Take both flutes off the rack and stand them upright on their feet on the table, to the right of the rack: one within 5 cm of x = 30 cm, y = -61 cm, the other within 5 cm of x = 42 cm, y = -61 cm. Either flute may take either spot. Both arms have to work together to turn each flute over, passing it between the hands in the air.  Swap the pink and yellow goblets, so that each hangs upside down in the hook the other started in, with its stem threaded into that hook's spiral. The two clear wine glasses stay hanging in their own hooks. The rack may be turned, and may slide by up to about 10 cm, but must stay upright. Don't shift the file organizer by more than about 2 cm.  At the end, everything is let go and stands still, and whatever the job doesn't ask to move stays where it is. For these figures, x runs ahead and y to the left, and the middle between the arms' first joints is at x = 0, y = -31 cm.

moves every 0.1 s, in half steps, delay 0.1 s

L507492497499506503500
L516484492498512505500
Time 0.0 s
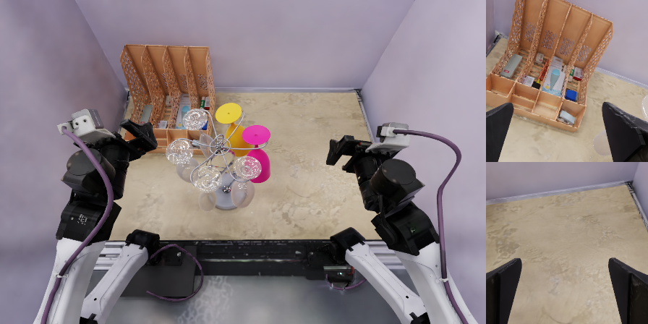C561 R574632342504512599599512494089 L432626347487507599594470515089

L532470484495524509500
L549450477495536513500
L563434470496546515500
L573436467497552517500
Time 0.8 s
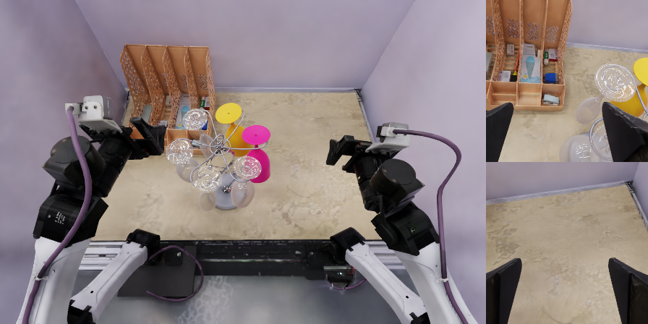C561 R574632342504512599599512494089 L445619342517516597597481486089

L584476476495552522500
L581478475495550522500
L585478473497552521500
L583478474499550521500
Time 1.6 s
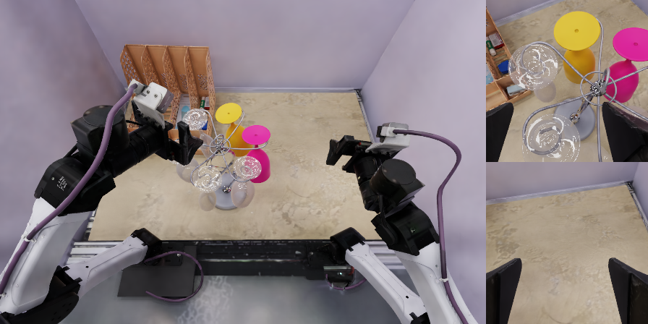C561 R574632342504512599599512494089 L470619338554535577582496444089

L534478473505526506467
L531470472506524504476
L529468477505522502500
L526470481505520502500
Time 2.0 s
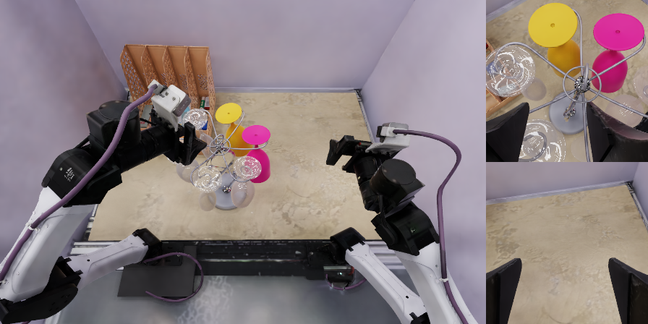C561 R574632342504512599599512494089 L475621336560540569576500435056

L518472482506516499500
L516472481506516499479
L517470481506516499479
L520470482506516499485
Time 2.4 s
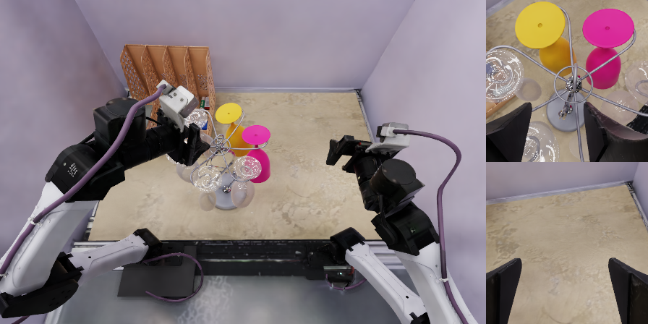C561 R574632342504512599599512494089 L477621334562543566572501431044

L521470483506516499500
L513472485507512497500
L507470488506508495500
L503468488508508494500
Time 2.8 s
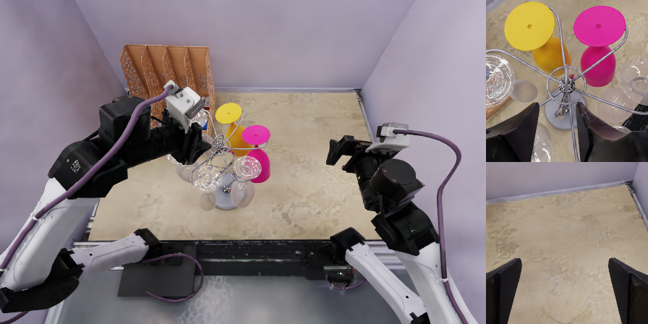C561 R574632342504512599599512494089 L480621334564544563569502428036

L503468488508506494500
L503468488508506494500
L502470490506506495500
L501476493505504496500
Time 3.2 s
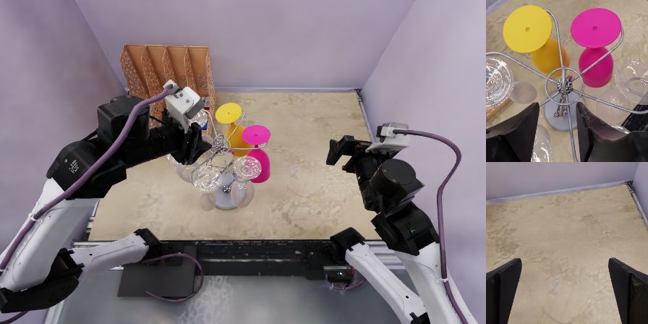C561 R574632342504512599599512494089 L480620333566543562568502427036

L500488496
hold
hold
hold
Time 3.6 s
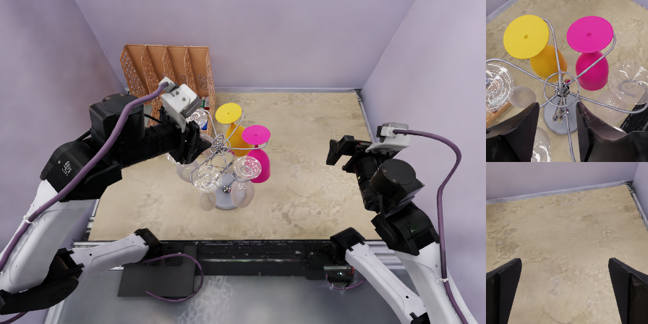C561 R574632342504512599599512494089 L480617332567540562567502426036

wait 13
L511516510
L525528519
L523526520
L530516526
L532508529506498495500
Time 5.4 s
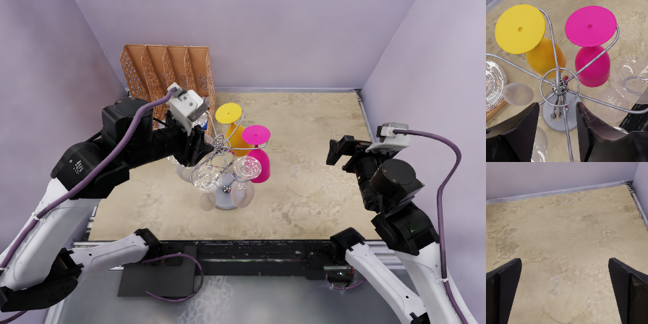C561 R574632342504512599599512494089 L482622333567543560566502425036

L535508532506498495500
L533510531505496496500
L526502527505496496500
L523498525504496494500
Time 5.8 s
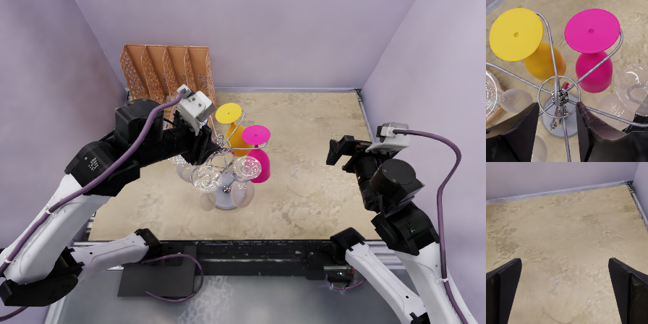C561 R574632342504512599599512494089 L485625335567543561566503425036

L522498523502496495500
L522502523
L524506522
L524506522
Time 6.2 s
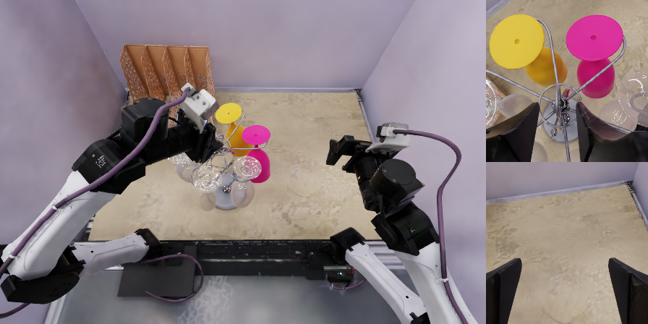C561 R574632342504512599599512494089 L487625337567542562567503426036

L519502517
L516498515
L512498512
L511498510
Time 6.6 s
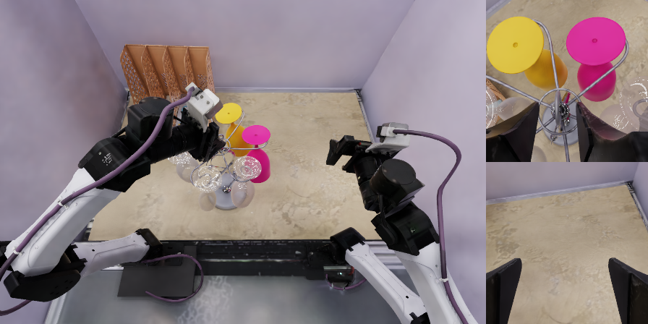C561 R574632342504512599599512494089 L488626339567542562567503426036

L511500508
L507500505
L502498504
hold
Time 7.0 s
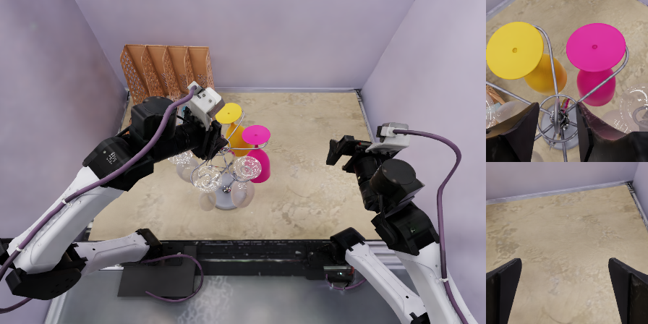C561 R574632342504512599599512494089 L489626340567541562567502426036

hold
hold
L498500501500500500464
L498500501500500500464
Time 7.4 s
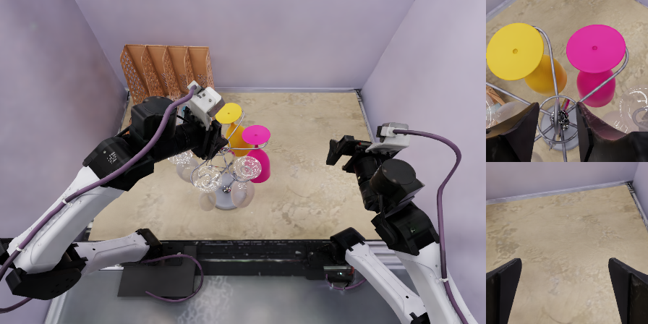C561 R574632342504512599599512494089 L489626340567541562568502426030

L500500500500502500477
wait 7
L502500499501504502497
L504500498501506502497
L506500499500514500497
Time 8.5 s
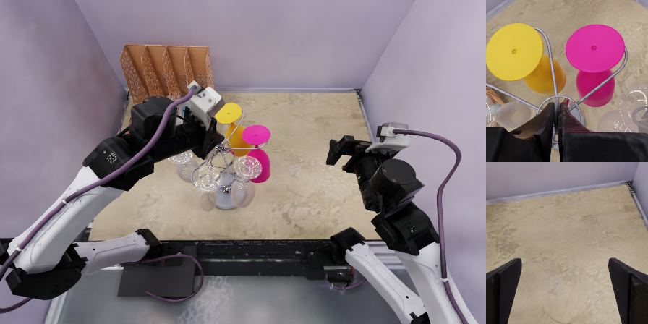C561 R574632342504512599599512494089 L490626340567541562567502426004

L509500500500522500497
L512500503500534500497
L517500503501540502497
L519500502502546504497
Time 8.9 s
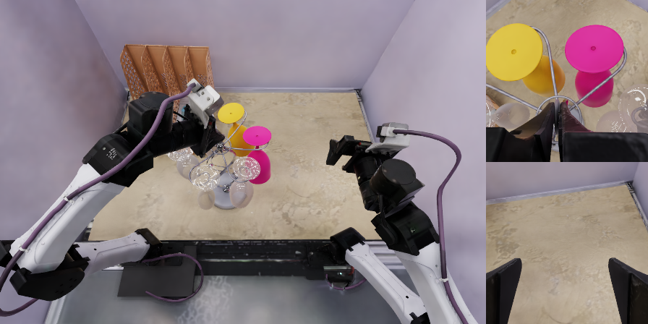C561 R574632342504512599599512494089 L490626341573540556560501420004

L522500500502550504497
L522500496501552502497
L522500490501554502497
L520500486501556502497
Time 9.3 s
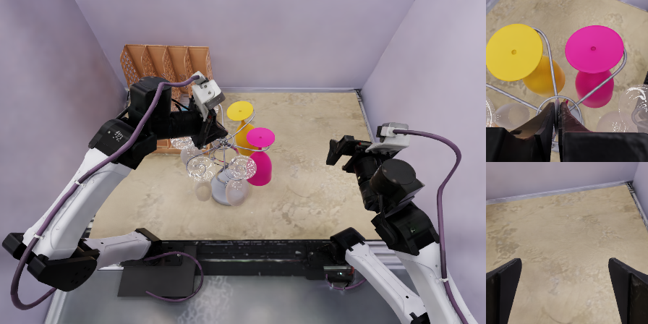C561 R574632342504512599599512494089 L492626344583539540543501410004

L520500482499556503497
L517500481499556503497
L514500478499556503497
L511500477498554501497
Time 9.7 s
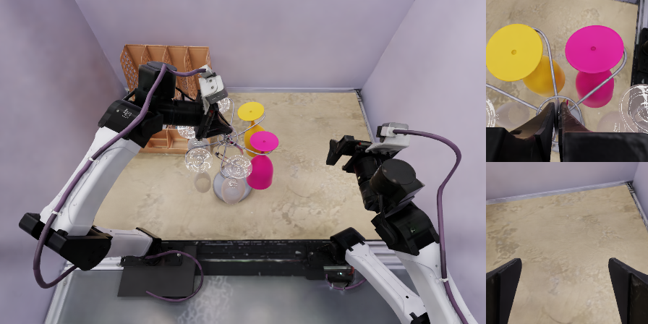C561 R574632342504512599599512494089 L495626346590539520521501402004

L508500476498554501497
L505500473498548501497
L502500472498544501497
L499500470498532501497
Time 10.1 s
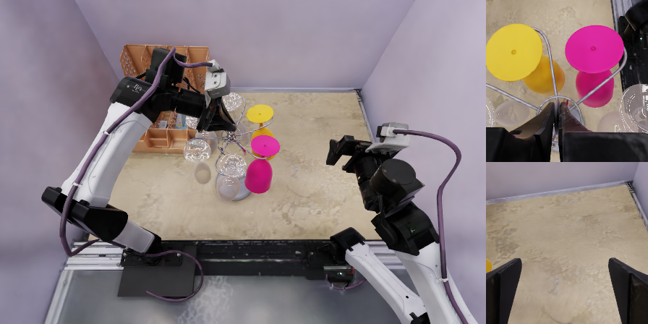C561 R574632342504512599599512494089 L497626347592539499498501400004

L495500471498524501497
L492500473496516502497
L491500476496510502497
L491500480496506502497
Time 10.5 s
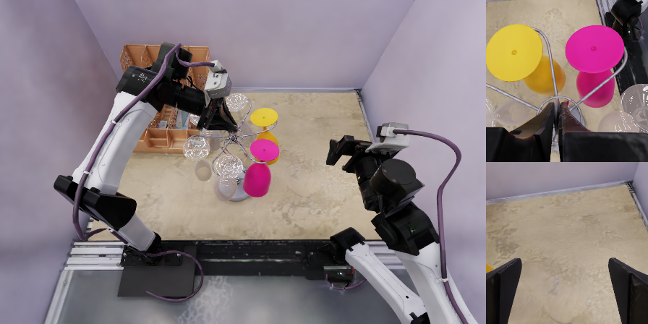C561 R574632342504512599599512494089 L498626346592539489487503401004

L491500482495504503497
L492500484495502503497
L491500486495500503497
L493500490493498503497
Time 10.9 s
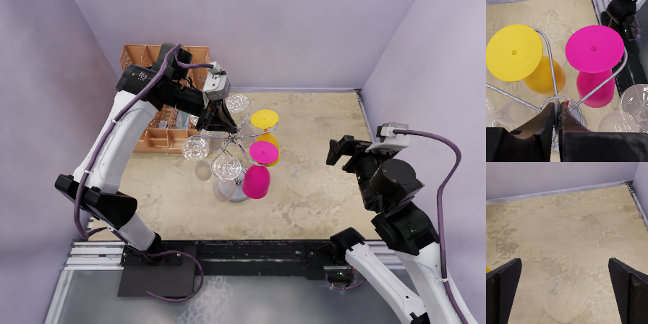C561 R574632342504512599599512494089 L497625345592538487485504401004

L494500492495498503497
L495500494495498503497
L497500495
L498500496
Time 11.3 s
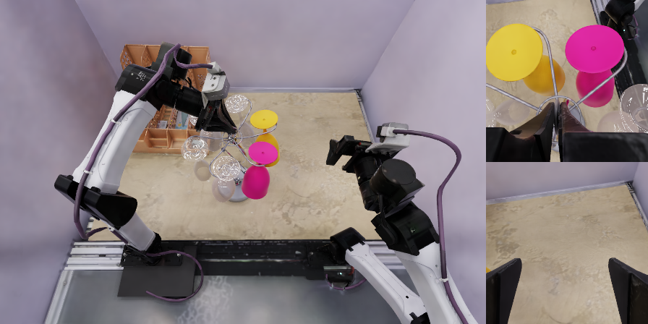C561 R574632342504512599599512494089 L497625344591538487484503401004

hold
hold
R490504503500492500500 L503500501
R480510505501486502500 L505502502
R460520510501472502500 L511502504
